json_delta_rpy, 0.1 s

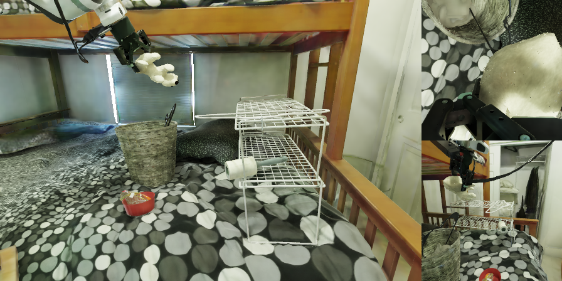R 591 347 514, 52 7 -85, 81 27 52, 81. Camera 218 -503 505, 60 74 -30, 78 -63 0

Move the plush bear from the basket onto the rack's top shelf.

{"arm": {"position": {"x": 7.0, "y": -8.4, "z": 2.2}, "rotation": {"roll": -1.4, "pitch": -0.4, "yaw": 1.5}, "grip": 0.47}}
